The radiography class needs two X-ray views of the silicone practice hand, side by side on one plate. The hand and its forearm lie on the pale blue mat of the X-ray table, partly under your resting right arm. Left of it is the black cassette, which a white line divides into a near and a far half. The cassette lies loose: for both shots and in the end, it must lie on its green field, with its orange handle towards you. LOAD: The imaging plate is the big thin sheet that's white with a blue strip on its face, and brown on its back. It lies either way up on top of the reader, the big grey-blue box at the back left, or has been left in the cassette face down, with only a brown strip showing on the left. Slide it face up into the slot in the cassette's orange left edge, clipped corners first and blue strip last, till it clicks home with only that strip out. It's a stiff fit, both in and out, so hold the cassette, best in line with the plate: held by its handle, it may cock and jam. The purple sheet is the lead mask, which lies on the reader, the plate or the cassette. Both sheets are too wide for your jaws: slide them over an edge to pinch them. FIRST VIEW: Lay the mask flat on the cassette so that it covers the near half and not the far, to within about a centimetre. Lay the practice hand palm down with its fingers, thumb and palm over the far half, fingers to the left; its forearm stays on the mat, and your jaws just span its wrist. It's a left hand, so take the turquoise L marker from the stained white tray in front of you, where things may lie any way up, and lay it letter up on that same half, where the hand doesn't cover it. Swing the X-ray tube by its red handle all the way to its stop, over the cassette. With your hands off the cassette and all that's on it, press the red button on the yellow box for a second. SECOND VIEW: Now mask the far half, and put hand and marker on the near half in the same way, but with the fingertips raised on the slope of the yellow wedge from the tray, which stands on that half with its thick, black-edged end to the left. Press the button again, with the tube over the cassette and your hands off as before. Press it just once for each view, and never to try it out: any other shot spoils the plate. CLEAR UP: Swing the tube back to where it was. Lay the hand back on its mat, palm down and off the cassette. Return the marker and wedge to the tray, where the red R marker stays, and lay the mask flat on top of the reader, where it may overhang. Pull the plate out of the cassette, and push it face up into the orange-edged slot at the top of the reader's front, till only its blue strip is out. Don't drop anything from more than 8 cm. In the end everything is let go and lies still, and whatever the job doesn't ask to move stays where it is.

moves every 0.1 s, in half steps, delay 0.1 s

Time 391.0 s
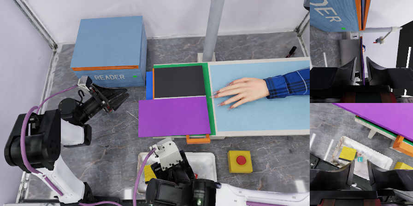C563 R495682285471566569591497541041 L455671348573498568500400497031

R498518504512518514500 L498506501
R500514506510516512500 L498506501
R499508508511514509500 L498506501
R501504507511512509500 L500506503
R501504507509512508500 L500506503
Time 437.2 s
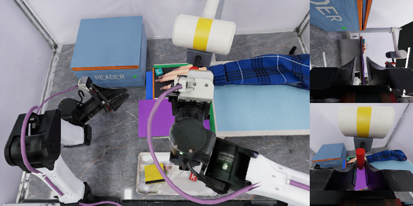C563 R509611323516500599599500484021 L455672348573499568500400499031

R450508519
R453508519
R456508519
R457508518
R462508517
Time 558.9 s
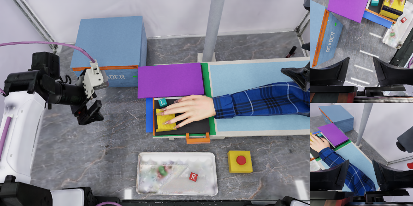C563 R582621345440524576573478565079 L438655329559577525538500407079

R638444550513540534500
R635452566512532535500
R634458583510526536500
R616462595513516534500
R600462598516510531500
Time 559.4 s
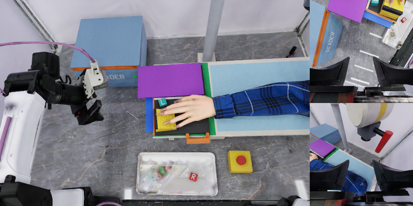C563 R606616355452509587588495548079 L438655329559577525538500407079

R564466569514506520500
R540466540513506510500
R524464516511506501500
R521462509512506495500
R521470509509506495500
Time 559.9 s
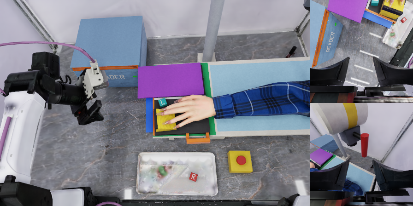C563 R611615363452501587587503548079 L438655329559577525538500407079

R522476507509508495500
R521484509506508495500
R518498508503506497500
R512504508
R509508508
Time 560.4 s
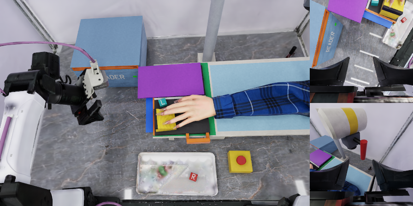C563 R613611363452499588588499548080 L438655329559577525538500407079

R508510506
R505506503
R503504500
hold
hold
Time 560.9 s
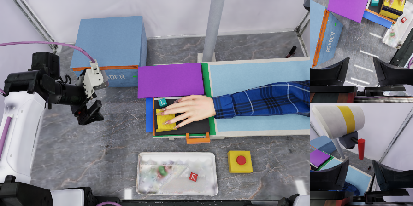C563 R614612364454499589589499546080 L438655329559577525538500407079

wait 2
R486502515498488501468
R477502528498478501468
R469502537498470501476
R470508526496474501500
R463508518494474502500
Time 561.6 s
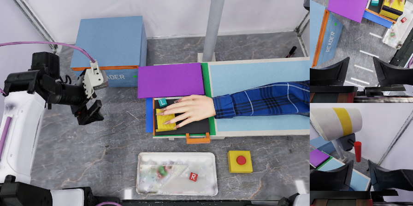C563 R614612369449499586586498551049 L438655329559577525538500407079

R465504514494476502500
R466498516498478501500
R467506517497478503500
R469512516495480504500
R471506515497480503500
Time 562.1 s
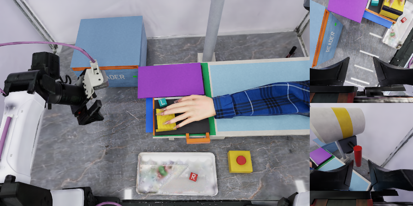C563 R612611373441499581581498559049 L438655329559577525538500407079

R472502513497482503500
R471502509496484501500
R474504504494486502500
R476506500494488502500
R479510497495490504500
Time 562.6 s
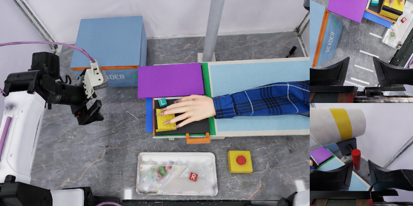C563 R611610375438499578578497562049 L438655329559577525538500407079

R480510498495492504500
R482510500495492504500
R484510500495494504500
R489510499495494504500
R494510500
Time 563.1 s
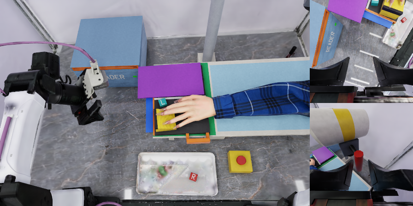C563 R609611375435499576576498565049 L438655329559577525538500407079

R499508498
R500506500
R500504500
hold
hold
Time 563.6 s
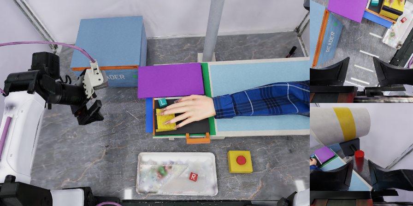C563 R608611375434499575575499566049 L438655329559577525538500407079

R501504502
R501504502
hold
R501504502
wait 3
R500500500502502499469
R500500500502502499469
R500498500502502499477
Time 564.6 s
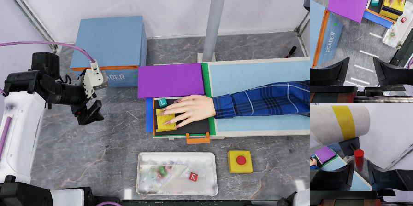C563 R608613374433499574574501567020 L438655329559577525538500407079

R504494502
R504494502
R504494502
R504494502
R504494502
R494494481503502497500
R483492459503500497500
R473492438
R463492423502492499500
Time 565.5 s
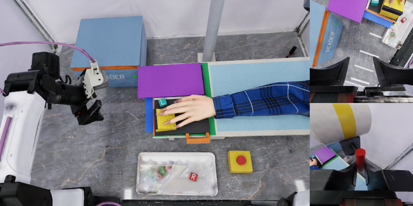C563 R607613372437499578578501563020 L438655329559577525538500407079

R454492416502486499500
R450490414500484500500
R443490409500484500500
R439492407500482500500
R431492404500482500500
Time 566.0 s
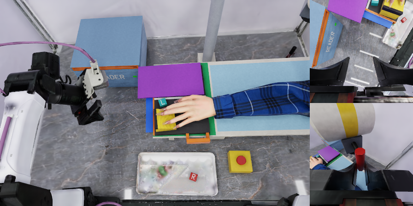C563 R601613359439499579579501561020 L438655329559577525538500407079

R426492405500482500500
R419492406500486500500
R416492406498488501500
R434492430498490501500
R433492434498494501507
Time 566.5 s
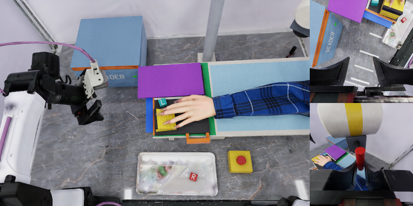C563 R590613344440499580580501560021 L438655329559577525538500407079

R431494438498500501500
R434494441
R423494437498502501500
R418492441498506501500
R416492443498512501500
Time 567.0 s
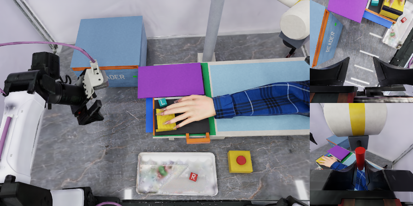C563 R581613335447500585585501553021 L438655329559577525538500407079

R405492442498516501500
R406492449498520501500
R418492457501524502500
R423490466501530502500
R431490475503536503500
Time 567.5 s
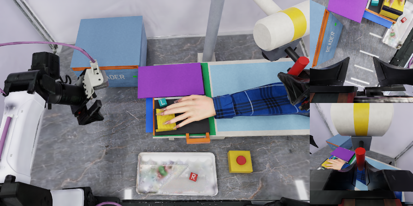C563 R561613325457500591591500543021 L438655329559577525538500407079

R439490481501538504500
R443490486501544504500
R451490492501550504500
R455488494501550504500
R453490498501552504500
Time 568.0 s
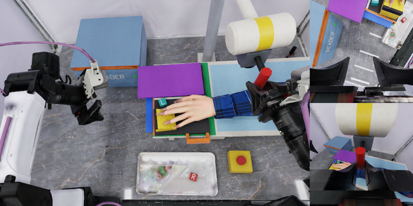C563 R542613320473499596596501527021 L438655329559577525538500407079

R452490499498552504500
R449490499498550504500
R443484501500548506500
R436486505500546506500
R443488507501542504500
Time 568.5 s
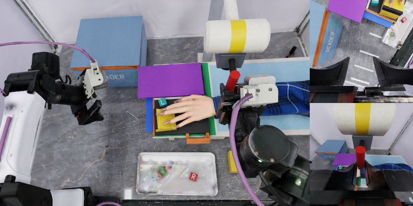C563 R528613319499500600600500501021 L438655329559577525538500407079

R437488509501534504500
R432488513501528504500
R435488514500520503500
R426488516500510503500
R423490518
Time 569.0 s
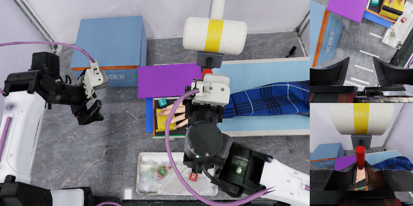C563 R516613321519500598598500481021 L438655329559577525538500407079

R420490521
R420490524501492502500
R423490524501486502500
R427490523501486502500
R430490523501484502500
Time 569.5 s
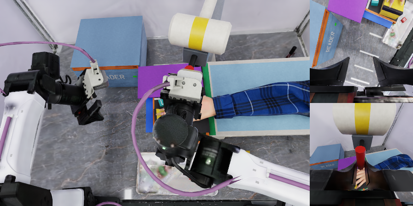C563 R508613324524500597597500476021 L438655329559577525538500407079

R433490523501484502500
R437490522501484502500
R440490522501484502500
R448490519501484502500
R452490518501484502500
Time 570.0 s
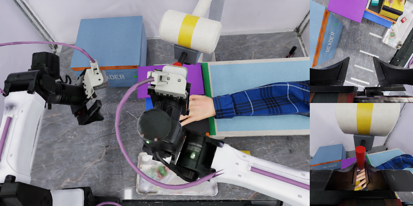C563 R502613327524500597597500476021 L438655329559577525538500407079

R452490518501484502500
R452490518501484502500
R450490519501484502500
R450490519501484502500
R450490519501484502500
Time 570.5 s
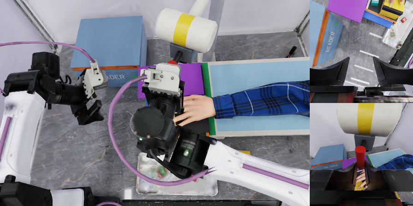C563 R499613328524500597597500476020 L438655329559577525538500407079

R456490517501484502500
R462490514501484502500
R465490512501484502500
R465490512501484502500
R465490512501484502500
R465490512501484502500
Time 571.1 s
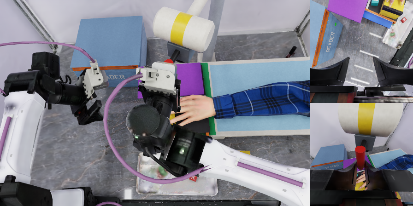C563 R498613328524500597597500476020 L438655329559577525538500407079

R468490512501484502500
R467490510501482502500
R467490510501482502500
R467490510501482502500
R467490510501482502524
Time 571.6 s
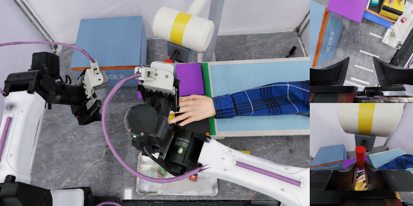C563 R498613329525500597597500475023 L438655329559577525538500407079

R467490510503480503524
R470490508503482503519
R484494503501490502500
R489494502500492503500
R490494503501494504500
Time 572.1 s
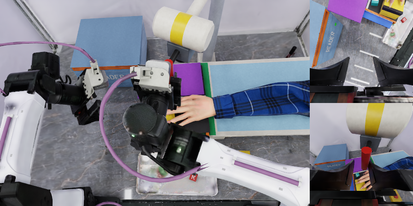C563 R495613329520500598598499480044 L438655329559577525538500407079

R491494502501494504500
R490494501502494506500
R490494501501494504500
R492494475501474504500
R493494448501456504500
R510506426499442496500
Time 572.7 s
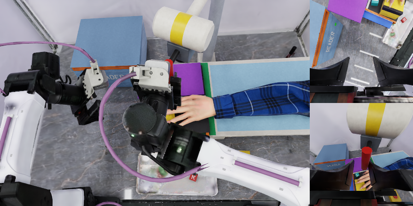C563 R495613329513500599599498487045 L438655329559577525538500407079

R526516407497440490500
R546542416493448480500
R563570435490456467500
R573594453488460452500
R574608460487460442500
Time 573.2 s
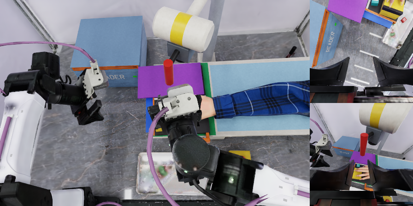C563 R499617313472503596596492528045 L438655329559577525538500407079

R579608469486460441500
R584604472486462441500
R587600473485462439500
R585602470485462439500
R585604467483462438500
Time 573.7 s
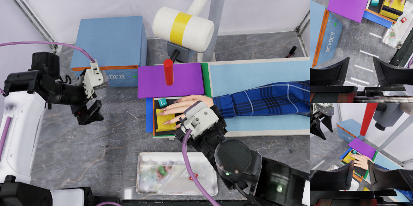C563 R511630308448521583578471556045 L438655329559577525538500407079

R584610462482462436500
R585608458482462436500
R586608455481464438500
R587610451481464438500
R586610450481464438500
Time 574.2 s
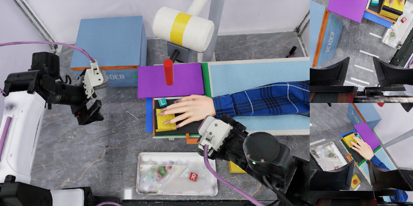C563 R522641301437544564550460577045 L438655329559577525538500407079

R586612450479464439500
R585612448480464440500
R583612450480462440500
R582612451482460442500
R578612456482460442500
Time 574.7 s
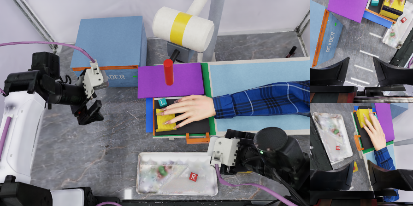C563 R533655293439567542518460590045 L438655329559577525538500407079

R577612460482460442500
R571614466480460443500
R570610471480460443500
R567610480478460440500
R568602484478460440500
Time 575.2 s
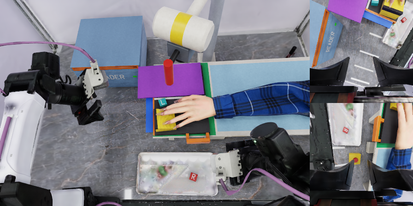C563 R541669289450584521487469594045 L438655329559577525538500407079

R563588491476460441500
R564578495476460441500
R559564502476464444500
R554548511478468447500
R547528512488478458500
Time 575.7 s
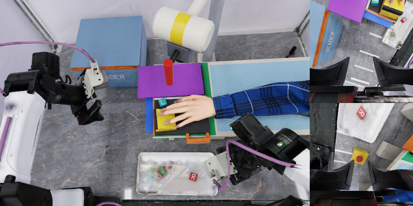C563 R544683290470595495460493592045 L438655329559577525538500407079

R548516504495486467500
R550506494502492475500
R549502492502496477500
R546502492502498477500
R546502492502498477500
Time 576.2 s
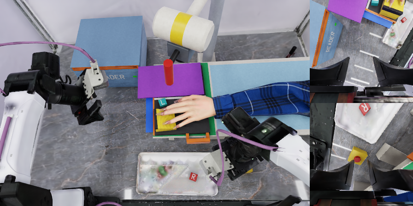C563 R544685291476597491455497589045 L438655329559577525538500407079

R543502492502500480500
R534500494501500483500
R524502498502500487500
R516504497501500492500
R506506498
